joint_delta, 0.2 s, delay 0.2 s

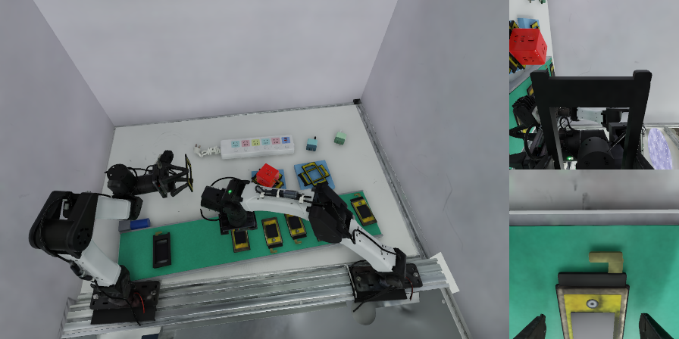R joints 68 141 123 -71 0 61, 183 49 52, 1 3 -100, 11 -99 -3, 71. L joints -8 97 30 73 75 -96, 298 195 216, 12 -99 2, 1 2 100, 56. Camera -180 -6 967, 55 -1 -84, -6 -100 -3

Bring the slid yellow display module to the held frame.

R503522507495498502499 L500500500500500500485
